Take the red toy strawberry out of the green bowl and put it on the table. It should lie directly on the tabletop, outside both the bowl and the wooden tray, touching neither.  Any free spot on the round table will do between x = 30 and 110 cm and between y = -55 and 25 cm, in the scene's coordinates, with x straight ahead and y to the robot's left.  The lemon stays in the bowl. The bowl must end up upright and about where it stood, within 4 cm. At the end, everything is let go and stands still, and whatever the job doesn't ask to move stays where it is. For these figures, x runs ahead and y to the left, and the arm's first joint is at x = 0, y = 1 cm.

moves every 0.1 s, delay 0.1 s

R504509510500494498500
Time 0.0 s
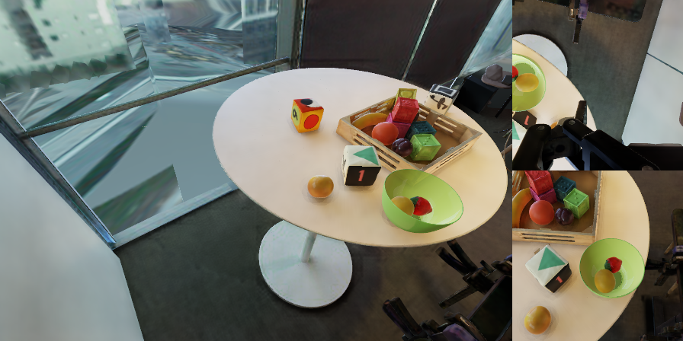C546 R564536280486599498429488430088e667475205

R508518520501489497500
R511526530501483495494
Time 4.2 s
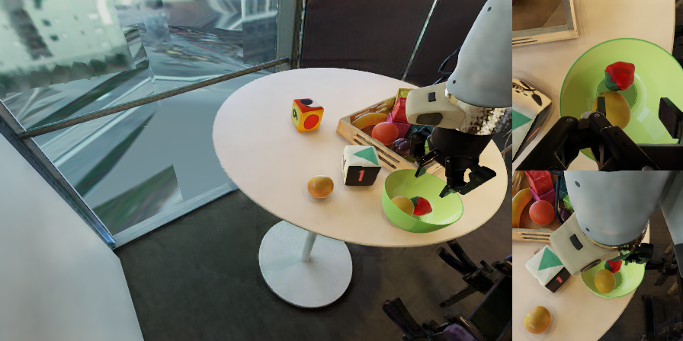C546 R589596331520598508540499408055e630458251

hold
hold
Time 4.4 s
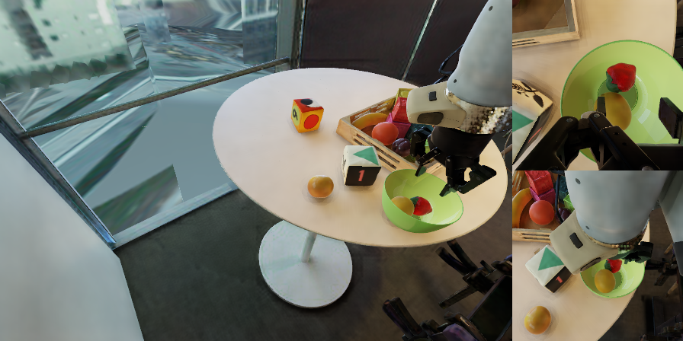C546 R589596331520598508540500408055e630458251

hold
R501510500
R503520500
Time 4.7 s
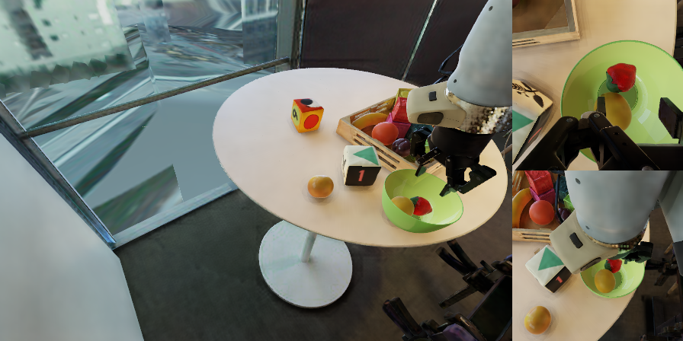C546 R589596332520598508540500408055e630458252

R506534500
R509543500500500500500
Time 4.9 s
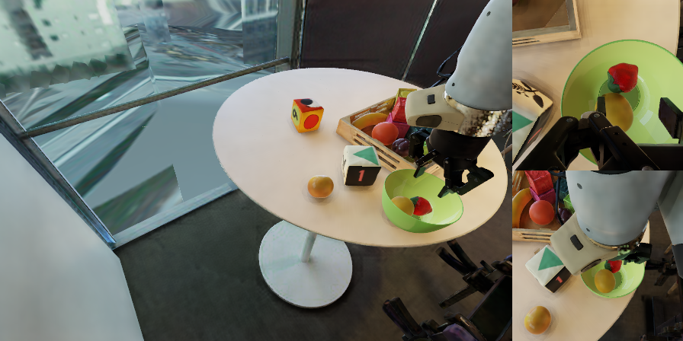C546 R590599332519598509541500409055e628459254

R508536499
R507534500
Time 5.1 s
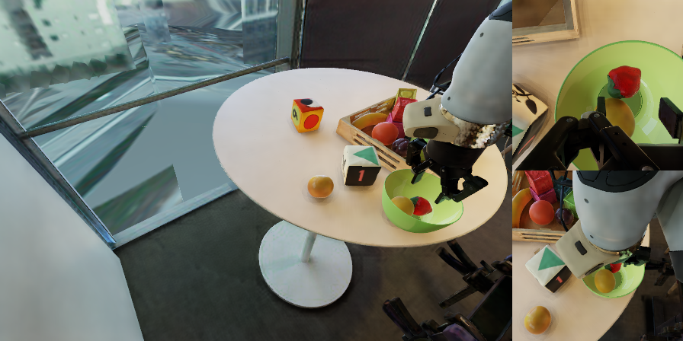C546 R591606332519598509542500409055e625460258

R505529501
R504526501
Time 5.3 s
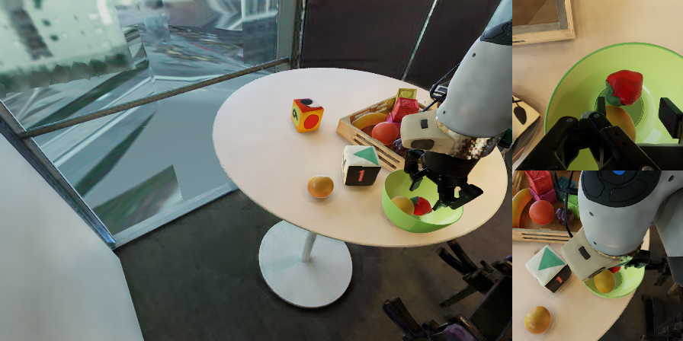C546 R592611332519598509543500410055e622461262

R503521501
R503518501
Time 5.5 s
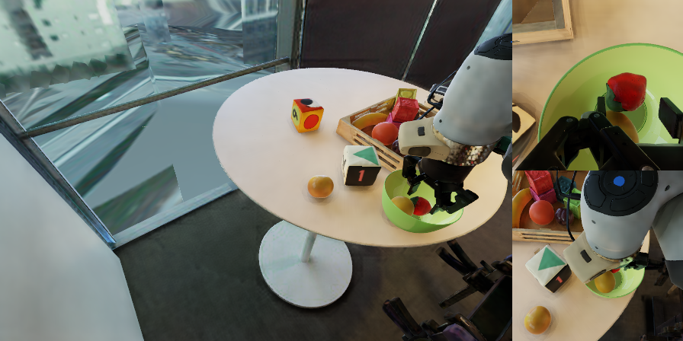C546 R593614332519598509543499410055e621462264

R502514501
R502512502
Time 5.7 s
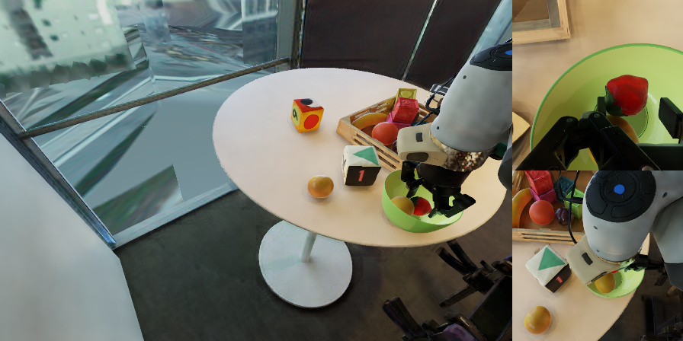C546 R593616332519598508543499410055e619463266

R501511503
R501508503
